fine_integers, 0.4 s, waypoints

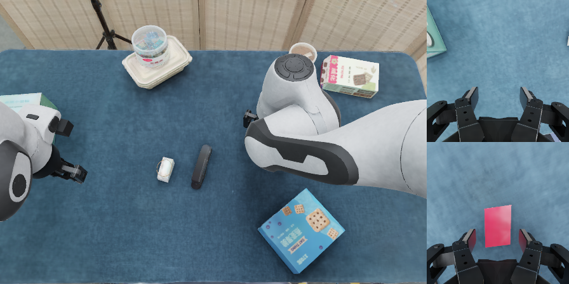R 554 -125 46, -1 -1 -100, -35 -94 1, 60. L 378 341 152, 0 0 -100, -16 -99 0, 58. Camera 227 -2 827, 36 2 -93, 8 -100 1
55352,-12535,4584,30804,-5615,-74,6015,37838,34052,15194,31295,-2546,50,5802

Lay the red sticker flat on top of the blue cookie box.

55806,-12452,3416,30934,-5459,0,5959,37850,34070,15194,31293,-2573,56,5783
